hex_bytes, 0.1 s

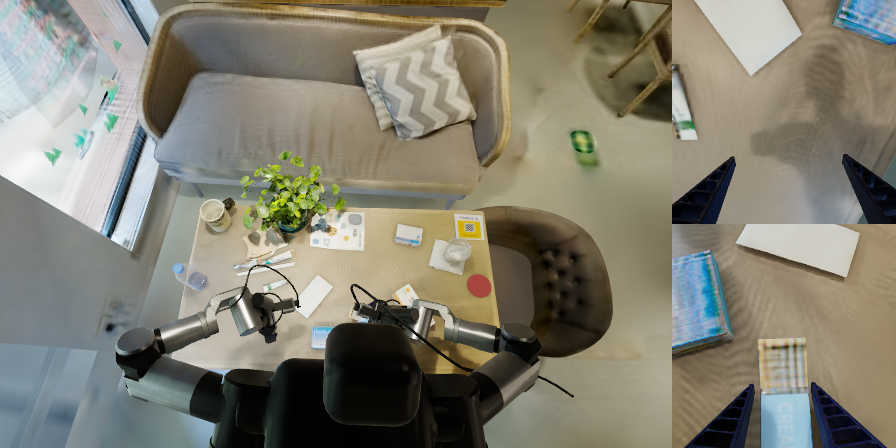R 95 1312 185, -60 78 17, 28 1 96, 50. L -214 1263 166, 16 99 5, 30 0 -95, 95. Camera 1355, 0 92 38, 100 0 0

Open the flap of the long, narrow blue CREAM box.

8127F78008087217FB83F80080080080080080015D
